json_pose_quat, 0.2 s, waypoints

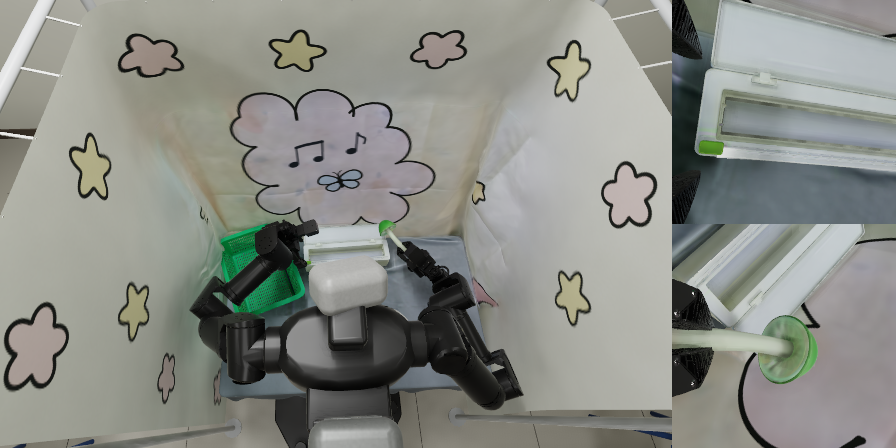R 412 -249 171, 74 30 -61, 60 -71 37, 12. L 426 120 104, 6 -34 -94, -99 -16 -1, 92. Camera -134 39 1447, 45 -3 -89, -4 -100 1
{"right": {"position": [0.412, -0.249, 0.171], "rotation": [0.021, 0.812, 0.379, 0.443], "gripper": 0.012}, "left": {"position": [0.426, 0.120, 0.104], "rotation": [0.112, 0.749, -0.639, 0.135], "gripper": 0.092}}

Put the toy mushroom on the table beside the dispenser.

{"right": {"position": [0.391, -0.316, 0.154], "rotation": [-0.007, 0.855, 0.304, 0.420], "gripper": 0.000}, "left": {"position": [0.426, 0.122, 0.103], "rotation": [0.110, 0.750, -0.638, 0.134]}}
